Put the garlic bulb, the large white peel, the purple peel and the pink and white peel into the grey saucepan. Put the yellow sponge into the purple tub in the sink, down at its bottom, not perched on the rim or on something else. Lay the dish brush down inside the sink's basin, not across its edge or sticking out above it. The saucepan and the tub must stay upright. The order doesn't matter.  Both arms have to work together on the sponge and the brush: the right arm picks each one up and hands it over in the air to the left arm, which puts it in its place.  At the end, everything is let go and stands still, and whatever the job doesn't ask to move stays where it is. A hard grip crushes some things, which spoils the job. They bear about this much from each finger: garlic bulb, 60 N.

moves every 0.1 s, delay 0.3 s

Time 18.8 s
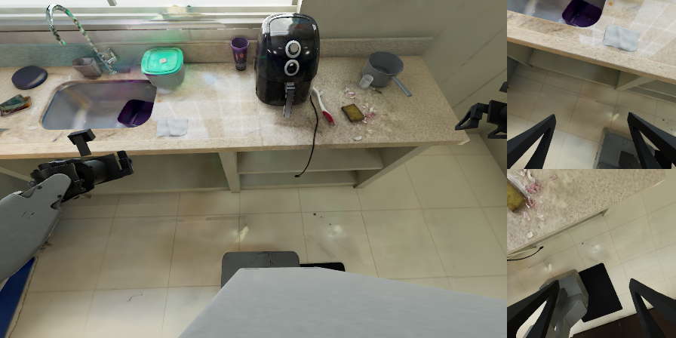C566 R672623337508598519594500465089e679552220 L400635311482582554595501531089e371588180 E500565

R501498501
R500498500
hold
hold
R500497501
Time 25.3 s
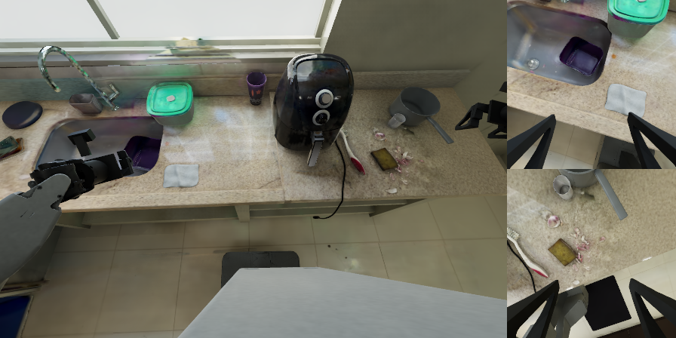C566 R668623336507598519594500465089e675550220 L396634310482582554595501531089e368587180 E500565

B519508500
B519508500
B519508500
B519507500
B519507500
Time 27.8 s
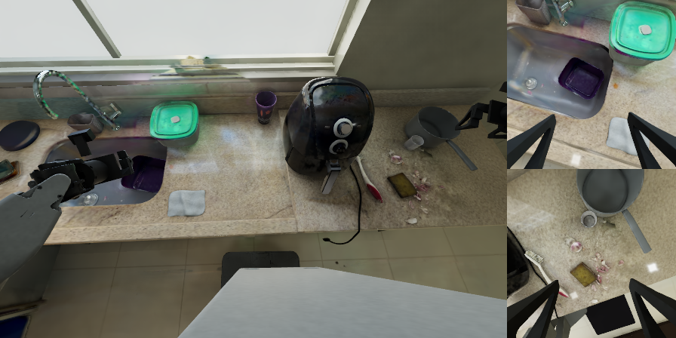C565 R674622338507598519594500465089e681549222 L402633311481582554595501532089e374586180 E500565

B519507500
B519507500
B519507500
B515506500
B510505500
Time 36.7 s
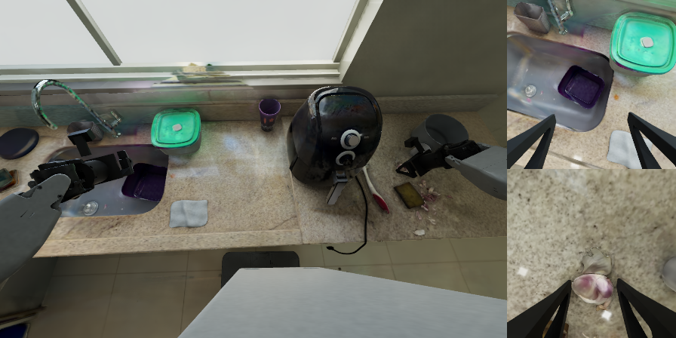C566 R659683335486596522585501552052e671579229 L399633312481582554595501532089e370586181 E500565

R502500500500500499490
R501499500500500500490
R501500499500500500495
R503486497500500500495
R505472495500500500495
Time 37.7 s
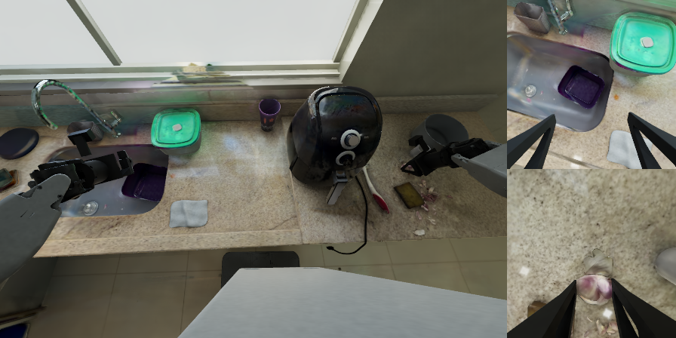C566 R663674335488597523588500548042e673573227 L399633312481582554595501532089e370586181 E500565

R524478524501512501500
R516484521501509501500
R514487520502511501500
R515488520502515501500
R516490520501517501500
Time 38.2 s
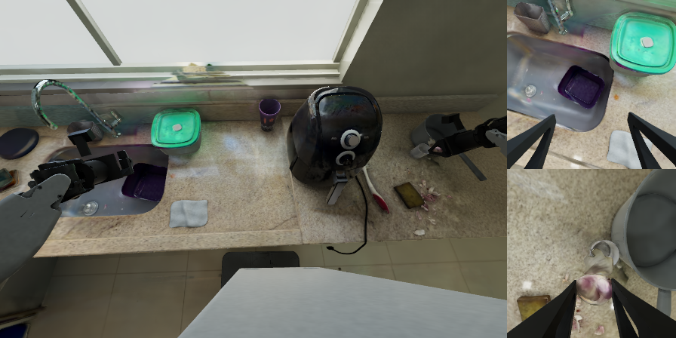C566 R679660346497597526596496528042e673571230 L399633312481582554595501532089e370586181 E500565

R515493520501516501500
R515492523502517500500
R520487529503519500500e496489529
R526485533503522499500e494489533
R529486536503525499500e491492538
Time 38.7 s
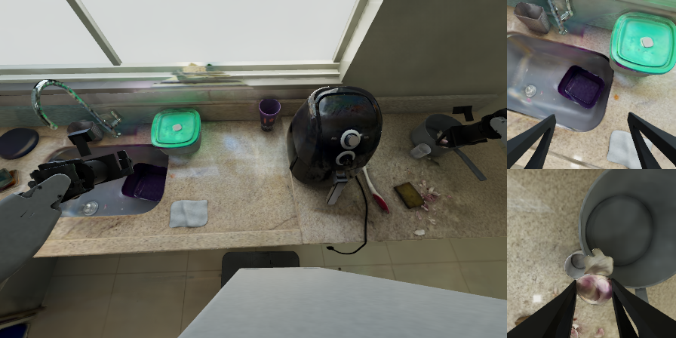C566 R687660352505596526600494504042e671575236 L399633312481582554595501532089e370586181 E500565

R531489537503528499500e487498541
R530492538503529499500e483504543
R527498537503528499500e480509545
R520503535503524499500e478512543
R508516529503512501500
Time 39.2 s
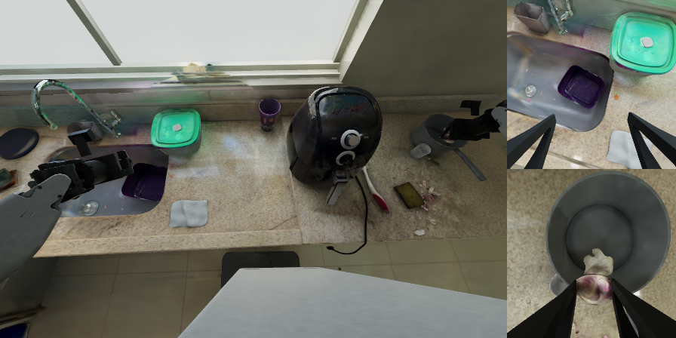C566 R695659359513596526598492482042e668574244 L399633312481582554595501532089e370586181 E500565

R500527521502502503500
R500528512
R501524506
R497518506
R496514506
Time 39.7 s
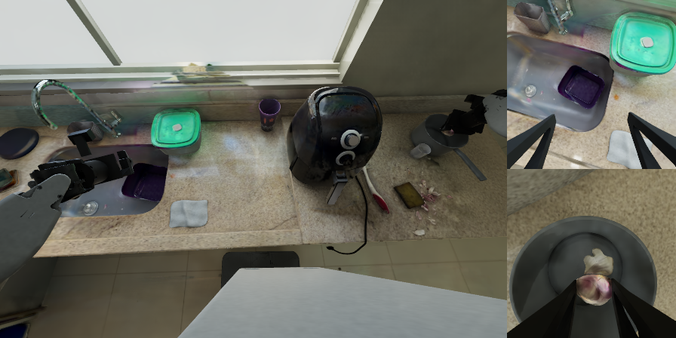C566 R705669370522595523590490458042e658581261 L399633312481582554595501532089e370586181 E500565

R499511504
R499509503
R496505505
R494503505e498495506
R495503505e498495506
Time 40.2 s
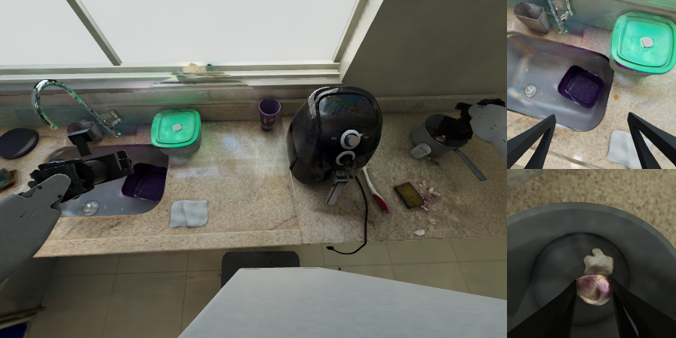C566 R706676371521595523590490458042e653585266 L399633312481582554595501532089e370586181 E500565

R498501506
R499500508
R496504505
R494503504
R494500503
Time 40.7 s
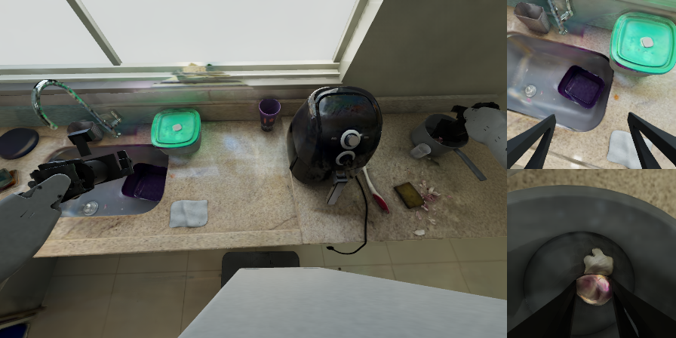C566 R707680371521595523590490457042e651586269 L399633312481582554595501532089e370586181 E500565

R496498502
R498498502
R498498502
R497498502
R499498501
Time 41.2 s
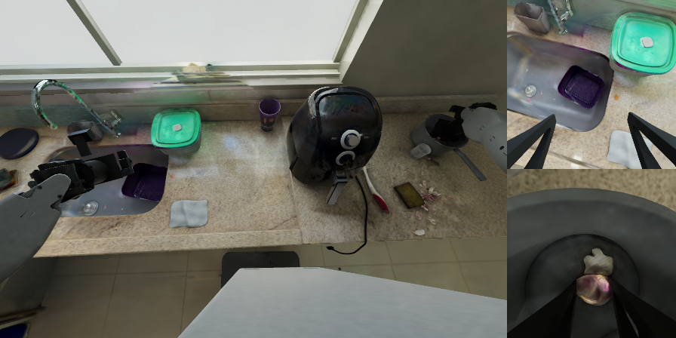C566 R706681372521595524590490458042e649587270 L399633312481582554595501532089e370586181 E500565

R499498501
R499498501
hold
hold
hold
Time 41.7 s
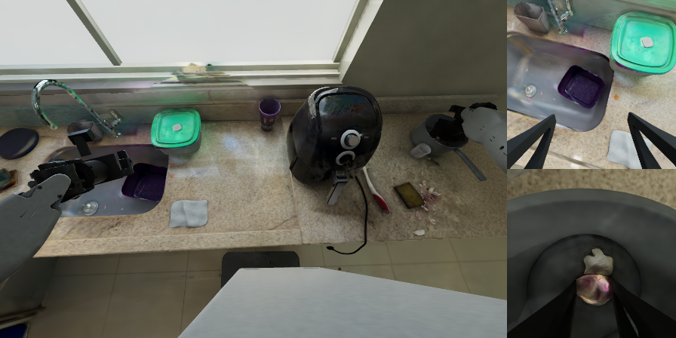C566 R705681372520595524590492458042e649587270 L399633312481582554595501532089e370586181 E500565

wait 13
R500498500500500500520
R500498500500500500520
R500499500500500500514
hold
hold
R500498500
hold
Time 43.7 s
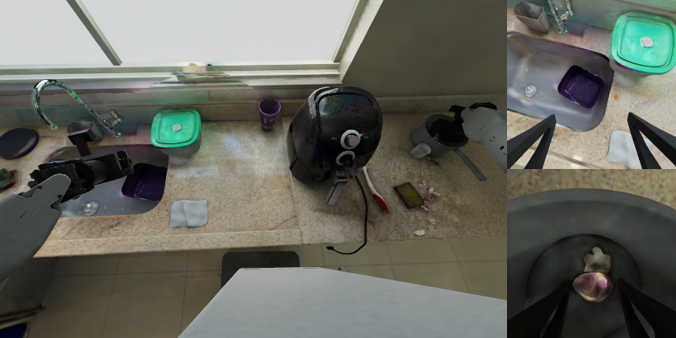C566 R705681372520595524590492458061e650586269 L399633312481582554595501532089e370586181 E500565

R500484499
R498470498
R497455494
R505445489
R504451481500497499495
R498462476500493499495
R492477473499488500490
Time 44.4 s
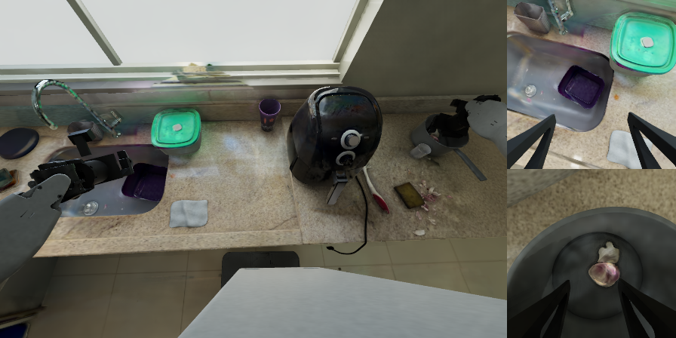C566 R700671372519595524591492459061e656581264 L399633312481582554595501532089e370586181 E500565

R491488472498485500490
R491495470497483500490
R490497469497483500494
R488498468498483499500
R490497467498484499500
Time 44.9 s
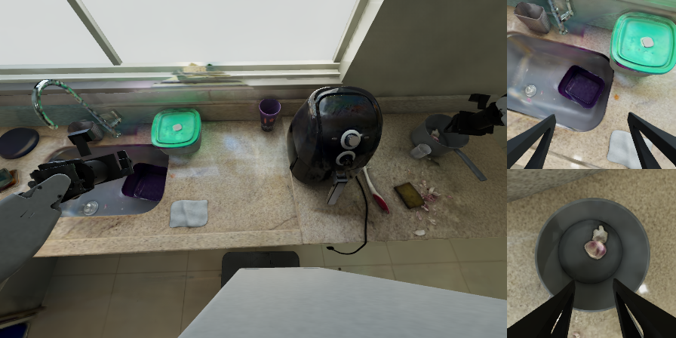C566 R697657361514595527597492479045e669569246 L399633312481582554595501532089e370586181 E500565

R490498465498484500500
R490500465498484500500
R489500465498483499500
R489500466498483499500
R488500467498483500500
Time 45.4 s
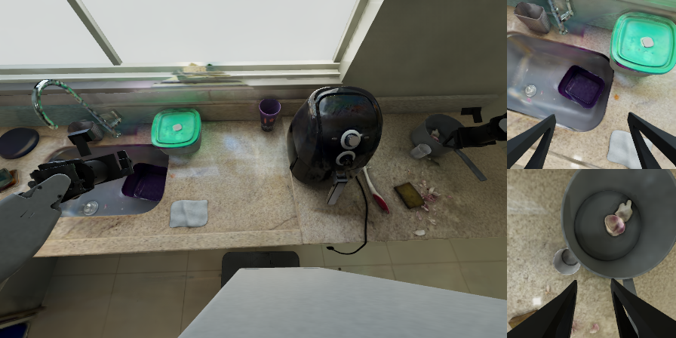C566 R690658346505596527599492509042e674562233 L399633312481582554595501532089e370586181 E500565

R488500466498484500500
R488500466498484500500
R488500466498483500500
R488500466498483499500
R488501466498484499500
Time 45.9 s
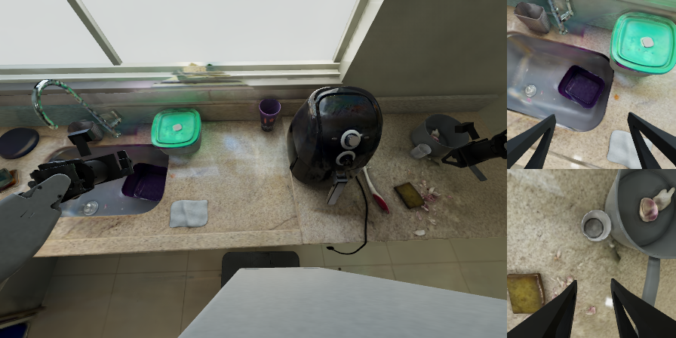C566 R683659331497597525592493539042e677556222 L399633312481582554595501532089e370586181 E500565

R487501465498484500500
R488501466498483500500
R488501466498483500500
R488501467498483500500
R487502467497483500500
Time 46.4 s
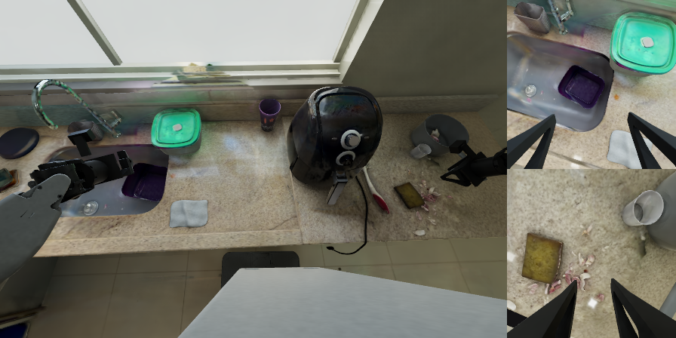C566 R677660317492597521578493563042e678550213 L399633312481582554595501532089e370586181 E500565

R487503467497484500500
R486504466498486500500
R485504463498488500500
R488503467498491500500
R489503469499491500500
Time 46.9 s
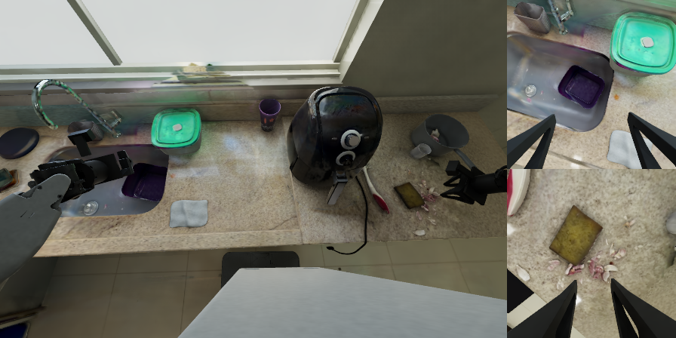C566 R669662301486598514554495584042e678544205 L399633312481582554595501532089e370586181 E500565

R487504469500490499500
R486505467499491500500
R486506465498491500500
R487506467498490500500
R487505468499490500500e498483497
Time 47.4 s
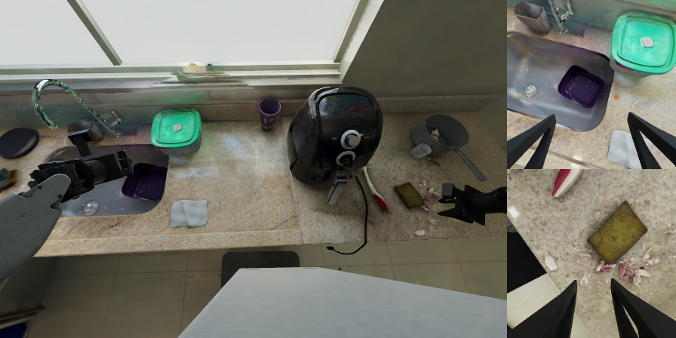C566 R662665285484598510538497592042e678539200 L399633312481582554595501532089e370586181 E500565

R493502480499495500500e499486501
R494507483499496499500
R493511483499496499500
R492512485499496500500
R493509488499496501500
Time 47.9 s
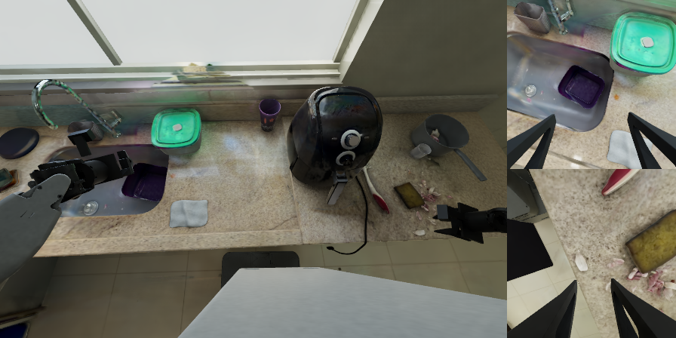C566 R658668274483598507527498596042e677534198 L399633312481582554595501532089e370586181 E500565

R495507492499497500500
R495507496
R496507499
R497507500
R498507500
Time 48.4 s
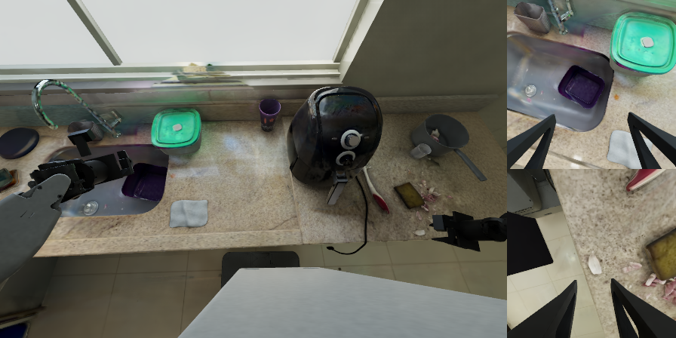C566 R656672269483598505522499597042e677534198 L399633312481582554595501532089e370586181 E500565

R499508499e501501509
R500505499e501499508
R499503497
R499502496
hold
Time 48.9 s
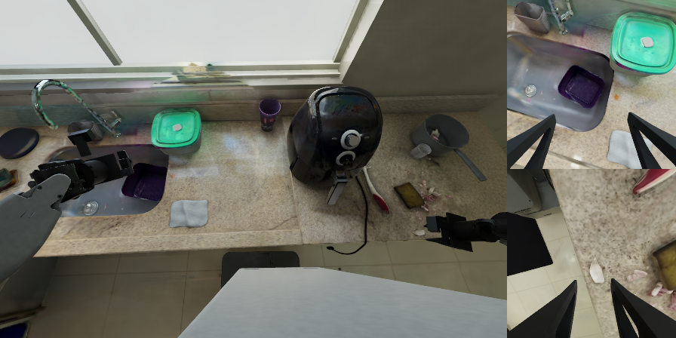C566 R655675269483598505521499598042e678536200 L399633312481582554595501532089e370586181 E500565

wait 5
R502500502501494500494
R503501503500488500494
R504502503500485500500
R503502504500486501500
R502503502500492500500
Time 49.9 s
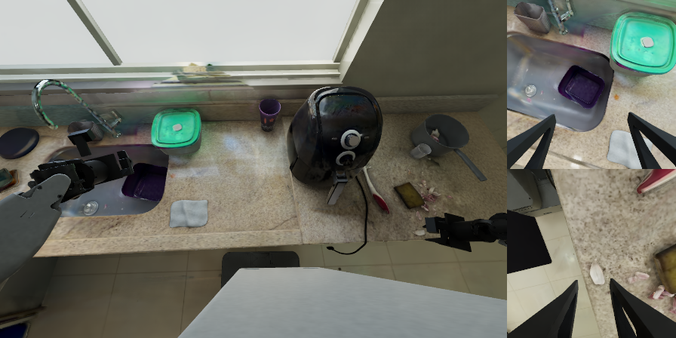C566 R655677269483598503514499599037e678537202 L399633312481582554595501532089e370586181 E500565

R501504500
R499505500
R498505500
R499505500
R499505499
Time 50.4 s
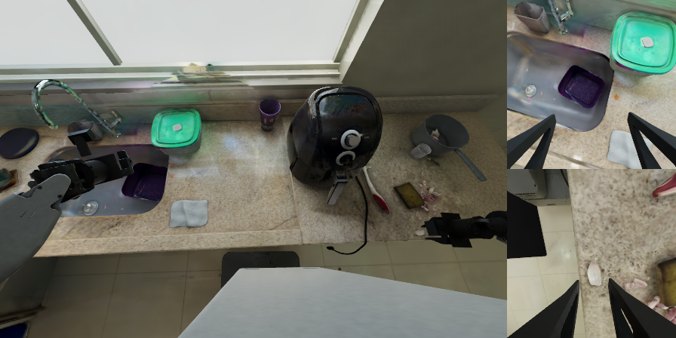C566 R656678270482598501502499600037e678539204 L399633312481582554595501532089e370586181 E500565

R500506500
R499506500
R499506500
R499505499
R500503499500499500463
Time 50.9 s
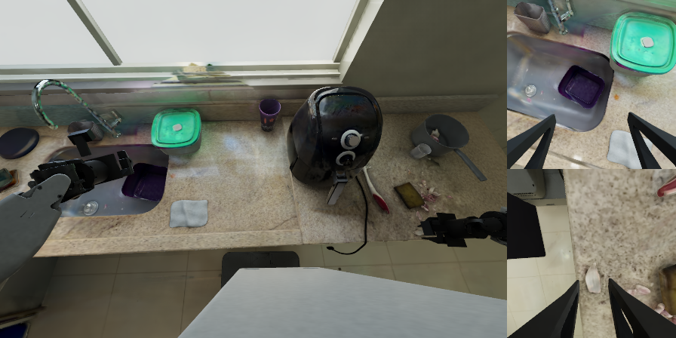C566 R655681270482598502502499600037e678541205 L399633312481582554595501532089e370586181 E500565

R500500499500499500463
R500499500500500500477
R501498502501500500489
R501498502501500500489
R501498502501500500489
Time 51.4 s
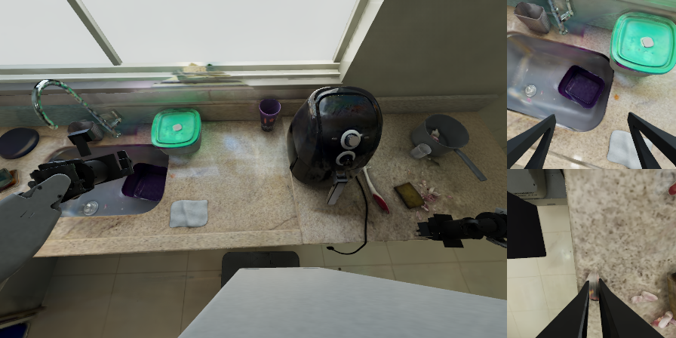C566 R655684270482598500501500600012e678542206 L399633312481582554595501532089e370586181 E500565

R501498502
R501499502
R501498502
R500498501
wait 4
R503485502
R505472502
R512463512501503500490
R521459523501507499490
R521469531502508499490
R518479532502508500490
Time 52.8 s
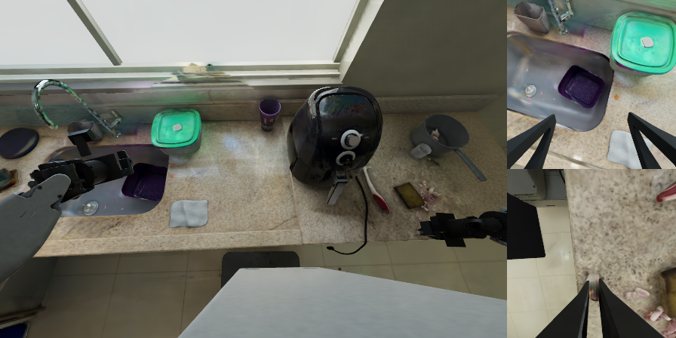C566 R655677272481598502502498600012e678540205 L399633312481582554595501532089e370586181 E500565

R515487526501507500490
R513489526501507501490
R512488529502508501490
R512487529502507501490
R512487529501507501490
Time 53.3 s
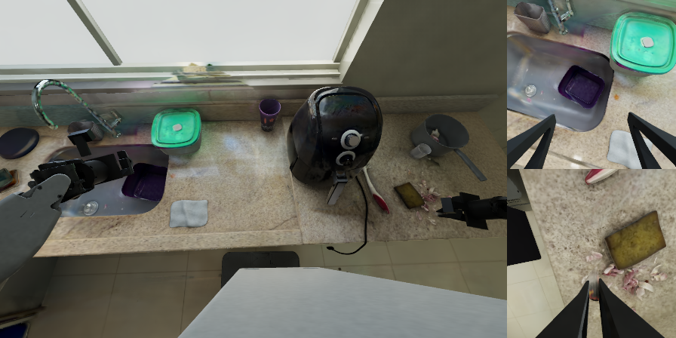C566 R665667286482598509516494599012e678538203 L399633312481582554595501532089e370586181 E500565

R512488529501507501490
R511489528502507501490
R511489529502507501490
R513490530501508501490
R512491529501507501490
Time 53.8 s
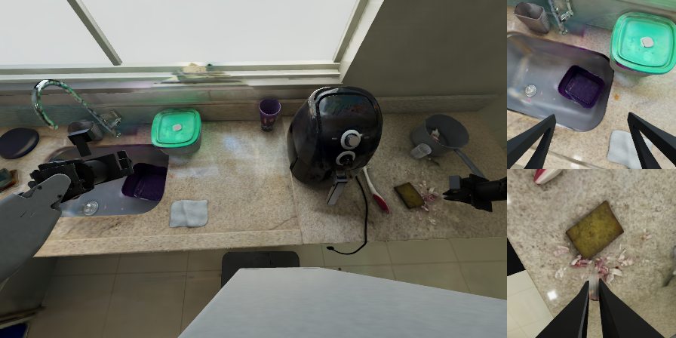C566 R671662300483597515528490595012e678541206 L399633312481582554595501532089e370586181 E500565

R510491531502508501490
R511493531503511502490
R508494525502509502490
R509495526503510501490
R511496529503512501490
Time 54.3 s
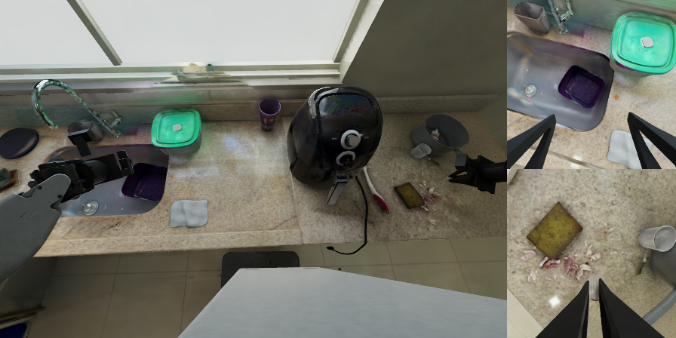C566 R678658315485596522542486590012e678546211 L399633312481582554595501532089e370586181 E500565

R508497526503509501490
R507496527503509502490
R510497530503512502490
R508497526502510501490
R506497528503509502490
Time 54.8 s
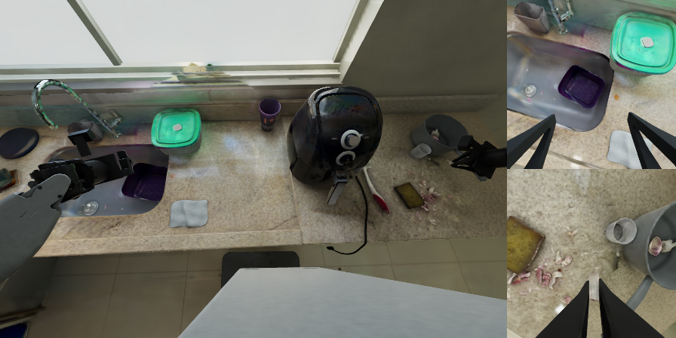C566 R684656328489595530558481579012e678552217 L399633312481582554595501532089e370586181 E500565

R508497530503511502490
R509498527503510501490
R505498528503509502490
R508498530503511503490
R508498527503509502490
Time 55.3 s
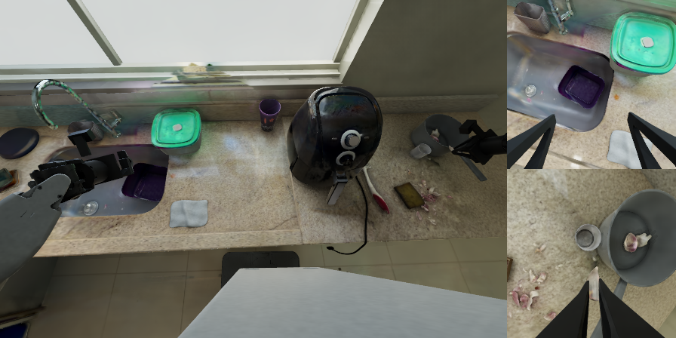C566 R691655343497592538574477563012e676559225 L399633312481582554595501532089e370586181 E500565

R506497529503509502490e493520517
R508497530503512502490e491523519
R509501525502511502490e491521518
R508513523501512502490
R506515524501513503490
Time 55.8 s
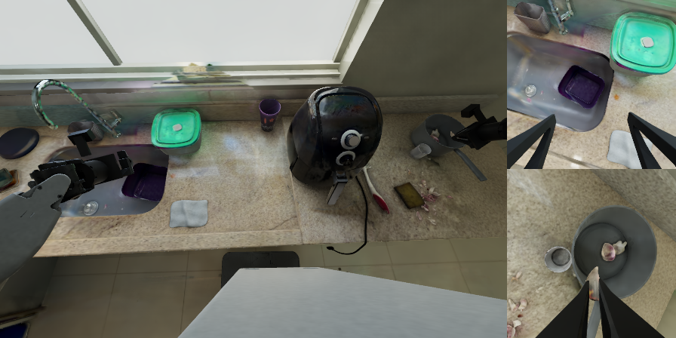C566 R695652356501590545583474550012e674565233 L399633312481582554595501532089e370586181 E500565

R501506524503509503490
R501505525504508503490
R504512526504511502490
R510521524503509501490
R498531520500501503490
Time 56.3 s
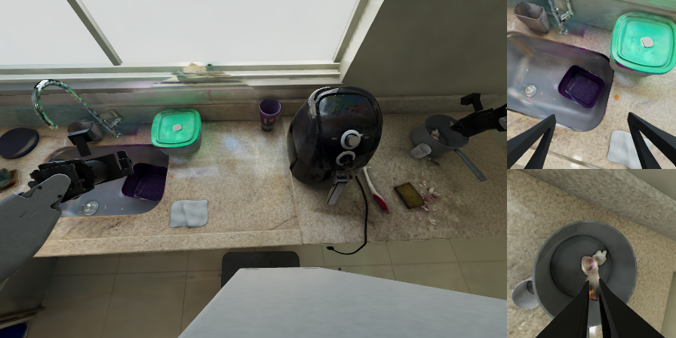C566 R699656370508587548592475530012e667576244 L399633312481582554595501532089e370586181 E500565

R493530516499498503490
R492525512
R495519508
R497516505
R500513502
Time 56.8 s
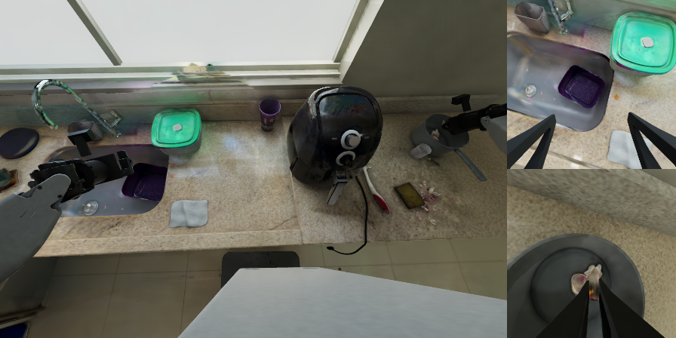C566 R704667377513586549594474521012e660584254 L399633312481582554595501532089e370586181 E500565

R498510502
R497505502
R495505503
R494506502
R495507503
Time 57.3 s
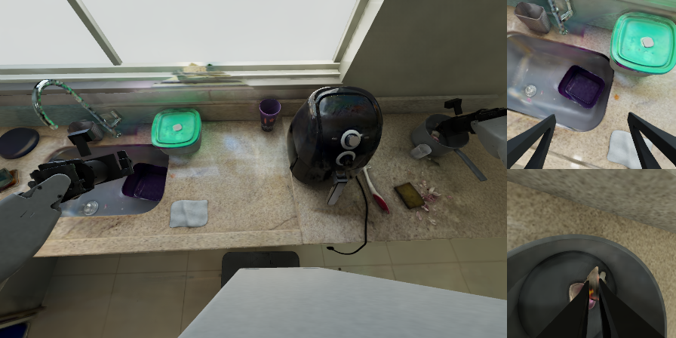C566 R705673379514586549594473520012e656588259 L399633312481582554595501532089e370586181 E500565

R496507502
R497507502
R495503502
R496500501
R497499500
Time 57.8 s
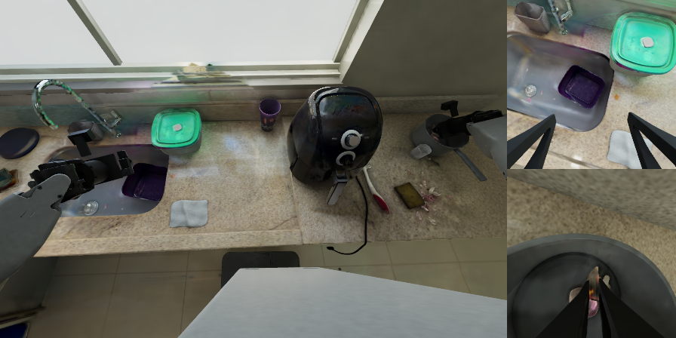C566 R705677380513586549594474521012e653590262 L399633312481582554595501532089e370586181 E500565

R498498500
R497498500
R497498500
R499498500
hold
hold
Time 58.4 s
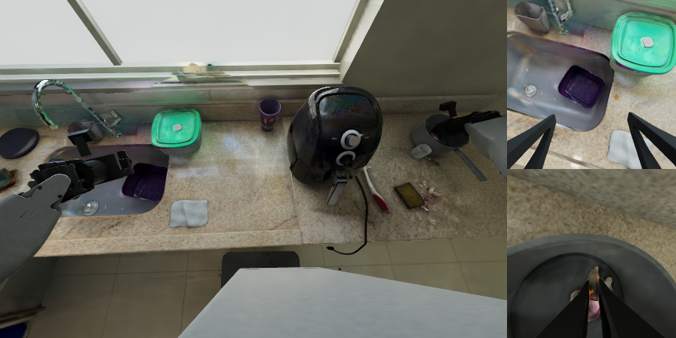C566 R705678380513586549594474521012e652591263 L399633312481582554595501532089e370586181 E500565

hold
hold
R500499500500500500521
R500499500500500500521
R499499500500500500518
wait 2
